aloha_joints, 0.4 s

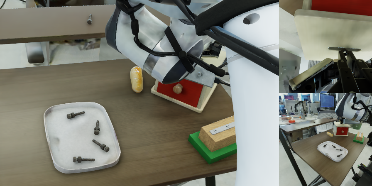R joints 10 46 -13 -108 49 200 -20, 735 -158 128, 63 -35 -70, 48 88 -1, 11. Camera -97 213 690, 74 -22 -63, -17 -98 15
[0.172, 0.804, -0.219, -1.877, 0.853, 3.497, -0.350, 0.13]

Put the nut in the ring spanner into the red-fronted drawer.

[0.170, 0.804, -0.217, -1.876, 0.852, 3.498, -0.350, 0.25]
